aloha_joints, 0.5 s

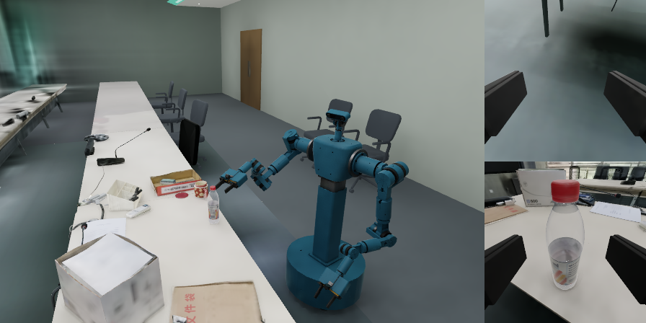R joints 151 -88 45 82 3 -64 -142, 747 -204 191, 93 23 -30, 24 -97 0, 72. L joints -80 -89 104 -101 18 45 -23, 536 423 -261, 75 1 -66, 3 -100 2, 72. Torso joints 58. Base. Camera 1618 1242 975, -54 -77 -34, -82 58 0
[-1.398, -1.554, 1.823, -1.763, 0.308, 0.778, -0.408, 1.00, 2.635, -1.538, 0.794, 1.437, 0.060, -1.119, -2.472, 1.00, 0.058, 0.000, 0.000, 0.000]

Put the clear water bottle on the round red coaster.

[-1.398, -1.554, 1.823, -1.763, 0.308, 0.778, -0.408, 1.00, 2.627, -1.566, 0.797, 1.345, 0.033, -1.039, -2.472, 1.00, 0.058, 0.000, 0.000, -0.001]
